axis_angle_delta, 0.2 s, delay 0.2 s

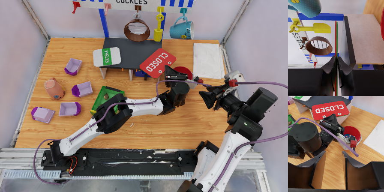R 220 -288 261, 82 53 -21, 54 -84 1, 33. L 401 -165 157, 100 0 -2, -2 -3 -100, 5. Camera -112 -39 855, 46 -1 -89, 0 -100 2

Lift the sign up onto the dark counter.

right position: 0.1 -0.2 0.0; rotation: 0.59 0.79 -0.16 0.4; gripper: 3.4
left position: 2.3 0.4 -2.1; rotation: 0.37 -0.10 0.92 2.1; gripper: 0.0
